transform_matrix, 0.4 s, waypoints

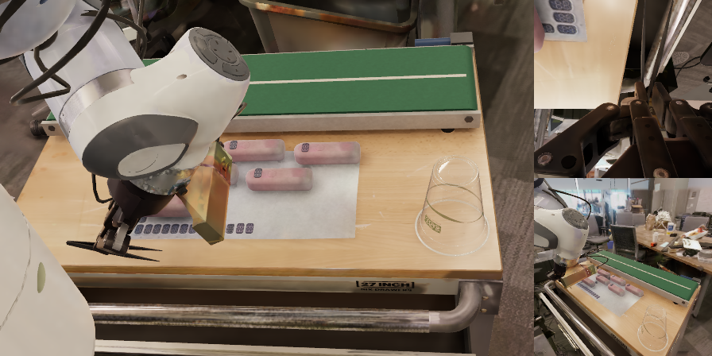R 344 193 71, -6 63 -78, -100 -9 0, 12. Camera -120 -195 697, 66 22 -72, 15 -98 -16
matrix: 0.070 -0.996 -0.059 0.344 -0.775 -0.092 0.625 0.193 -0.628 0.002 -0.778 0.071; gripper: 0.012

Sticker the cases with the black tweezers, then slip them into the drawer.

matrix: 0.081 -0.995 -0.063 0.331 -0.778 -0.103 0.620 0.190 -0.623 -0.001 -0.782 0.068
